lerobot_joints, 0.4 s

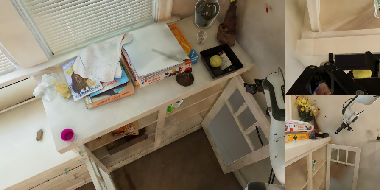R joints -7 37 -31 -89 72 139 -84, 728 -376 63, 67 6 -74, -11 99 -2, 59. Camera 353 269 979, 44 -11 -89, -25 -97 -1
{"j1.pos": -6.9, "j2.pos": 36.6, "j3.pos": -31.1, "j4.pos": -88.7, "j5.pos": 72.2, "j6.pos": 139.0, "j7.pos": -84.1, "grip.pos": 66}

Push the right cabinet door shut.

{"j1.pos": -7.3, "j2.pos": 32.6, "j3.pos": -36.9, "j4.pos": -101.1, "j5.pos": 65.8, "j6.pos": 139.8, "j7.pos": -89.5, "grip.pos": 40}
